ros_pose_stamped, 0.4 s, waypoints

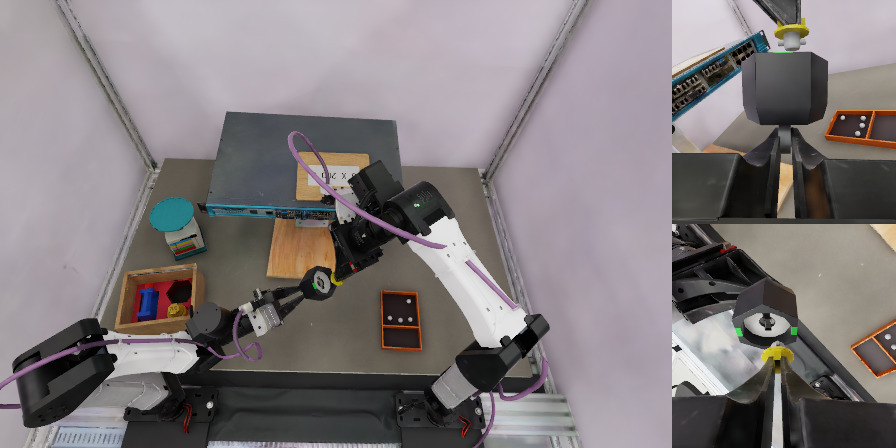R 197 -65 311, 5 56 -82, 59 -68 -43, 5. L 196 2 233, 39 -89 24, -79 -46 -40, 9. Camera -140 -46 964, 57 -1 -82, 2 -100 3
right_pose: {position: {x: 0.1973, y: -0.0645, z: 0.3110}, orientation: {x: -0.910, y: -0.291, z: -0.117, w: 0.272}}
right_gripper: {position: 0.0054}
left_pose: {position: {x: 0.1957, y: 0.0019, z: 0.2328}, orientation: {x: 0.432, y: -0.437, z: 0.737, w: 0.282}}
left_gripper: {position: 0.0090}

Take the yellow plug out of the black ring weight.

right_pose: {position: {x: 0.1513, y: -0.1303, z: 0.2538}, orientation: {x: -0.946, y: -0.169, z: -0.050, w: 0.272}}
right_gripper: {position: 0.0000}
left_gripper: {position: 0.0000}
